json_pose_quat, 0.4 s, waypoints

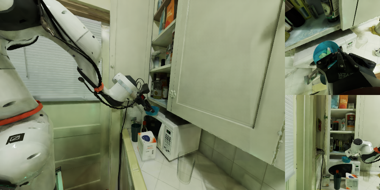R 564 -31 322, 67 -38 -64, -66 -70 -27, 5. Camera 54 -409 515, 71 69 -13, 70 -71 7
{"arm": {"position": [0.564, -0.031, 0.322], "rotation": [0.032, 0.821, -0.384, 0.422], "gripper": 0.005}}

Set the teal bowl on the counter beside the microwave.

{"arm": {"position": [0.452, -0.079, 0.301], "rotation": [0.106, 0.750, -0.511, 0.406], "gripper": 0.000}}
